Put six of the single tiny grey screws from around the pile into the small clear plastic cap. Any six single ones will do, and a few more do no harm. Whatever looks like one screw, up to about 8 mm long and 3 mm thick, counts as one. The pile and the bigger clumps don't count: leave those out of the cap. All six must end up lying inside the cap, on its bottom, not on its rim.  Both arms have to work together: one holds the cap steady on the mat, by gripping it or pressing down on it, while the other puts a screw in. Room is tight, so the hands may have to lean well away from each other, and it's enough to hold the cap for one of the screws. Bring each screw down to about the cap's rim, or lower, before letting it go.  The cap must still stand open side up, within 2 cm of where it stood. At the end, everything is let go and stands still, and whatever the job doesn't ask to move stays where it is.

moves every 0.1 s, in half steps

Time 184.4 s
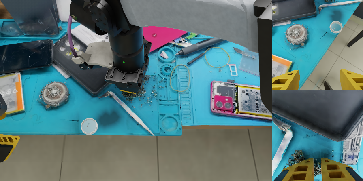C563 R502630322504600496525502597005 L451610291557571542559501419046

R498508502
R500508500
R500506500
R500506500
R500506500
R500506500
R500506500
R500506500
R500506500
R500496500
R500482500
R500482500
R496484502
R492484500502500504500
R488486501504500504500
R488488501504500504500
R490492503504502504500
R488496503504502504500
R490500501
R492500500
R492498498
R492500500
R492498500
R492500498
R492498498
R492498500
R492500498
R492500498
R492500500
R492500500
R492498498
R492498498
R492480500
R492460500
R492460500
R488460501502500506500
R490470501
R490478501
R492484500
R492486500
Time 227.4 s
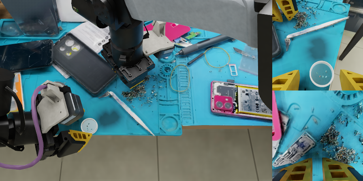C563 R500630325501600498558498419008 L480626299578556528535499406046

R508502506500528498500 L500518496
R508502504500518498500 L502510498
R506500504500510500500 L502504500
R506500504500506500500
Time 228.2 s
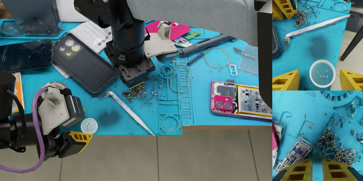C563 R501630326501600498548497412008 L480628299578555529535500406046

R502496502 L500506496
L500504498
hold
hold
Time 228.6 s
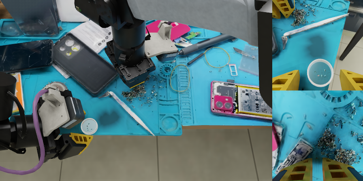C563 R501630326501600498547498412008 L480628299578555528534500406046

hold
hold
hold
hold
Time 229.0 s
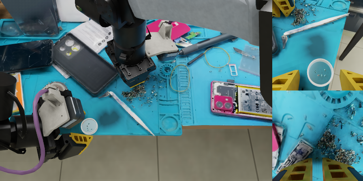C563 R501630326501600498547498412008 L480628299578555528535499406046

R498500498
R496500496
R498506496
R498510498
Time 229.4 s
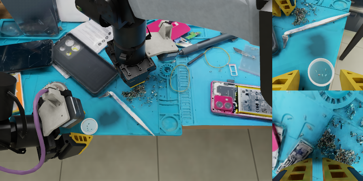C563 R501630326501600498547498412008 L480629299578556529535499406046

R498510498
R496508498
R498508498
R498508498
R498508498
R498508498
R498508498
R498506498
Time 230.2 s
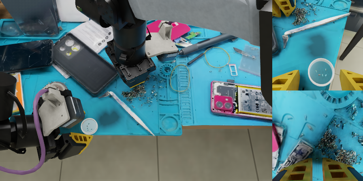C563 R501630326500600498547498412008 L480629299578556529535499406046

R500506498
R500506498
R500506500
R500506500
R500506500
R500506498
R500506500
R502506500
R502506500
R500504500
R500502498500500498492 L500500500500500500480
R500500500500500498492 L500500500500500500480
R500474500 L500500500500500500490
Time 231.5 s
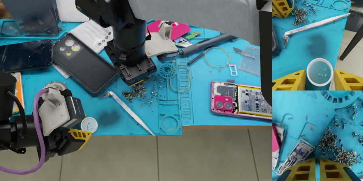C563 R501630326500600498547498412001 L480628299578556529535499406031

R502448500 L500500498500500500495
R491436484497496512500 L500500498500500500495
R482432467491492523500 L500502500500500500495
R471436441490488531500 L500500500500500500505
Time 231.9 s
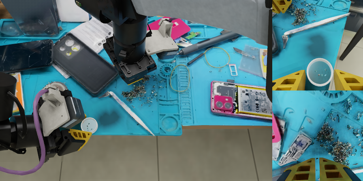C563 R500627325497600496547498412001 L480628299578555529535499406031

R452432428490484539500
R444440435494484538500
R432450432496484540500
R434458435496484540500
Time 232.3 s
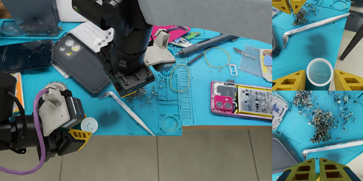C563 R495623314484598491553500415001 L480629299578555529535500406031

R439460439496486538500
R446458459498490534500
R448458467498492534500
R454462470498494534500
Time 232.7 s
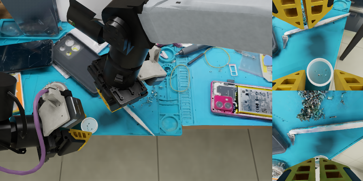C563 R490622307474596487556504418001 L480629299578555529535500406031

R458466468498494532500
R458464472498494530500
R457460476500494530500
R461458484501494526500
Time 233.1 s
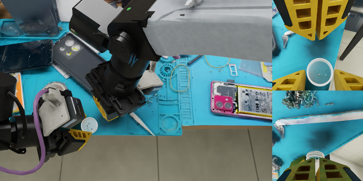C563 R488624303468593484558506418001 L480629299578555529535500406031

R467464486501496524500
R469468486501496522500
R473474485501496520500
R471472486501496520500
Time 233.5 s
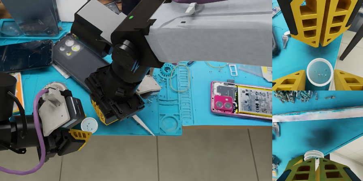C563 R487625302464592483558507419001 L480629299578555529535500406031

R473466489501496518500
R473462491501496516500
R476460493501498516500
R478460493501498514500
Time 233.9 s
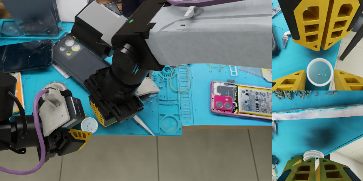C563 R486625301463591482558508419001 L480629299578555529535500406031

R478460495503498514500
R480460495503496514500
R482464495503498512500
R486474497503498510500
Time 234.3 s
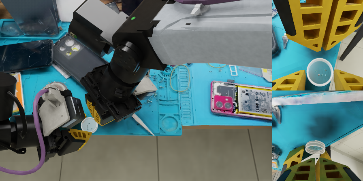C563 R485621301459590483559511420001 L480628299578555529535500406031

R492488500
R496498502
hold
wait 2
R494512498
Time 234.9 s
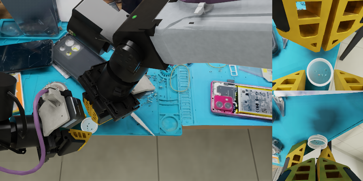C563 R484620301457589483559513420001 L480628299578555529535499406031

R490522497
R486528495
R490528495
R496536496
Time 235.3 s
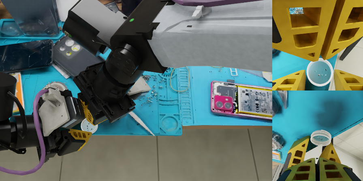C563 R481620300455588484559515420001 L480629299578555529535499406031

R500544498496502492500
R502550498496502492500
R504552496495500490500
R506556496495500490500
